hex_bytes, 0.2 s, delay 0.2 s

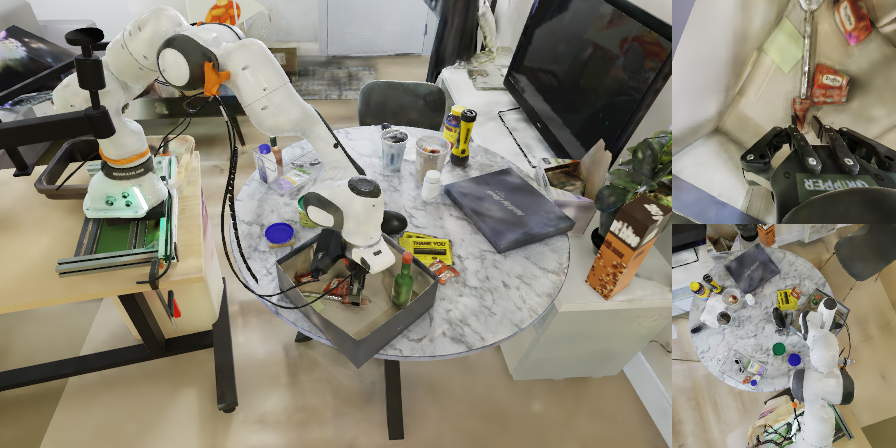R 48 879 671, -2 100 -5, 19 6 98, 32. Camera 907, 0 68 73, 100 1 0

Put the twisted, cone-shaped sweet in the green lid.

7FD7FA7FF7FF7F3800A3E
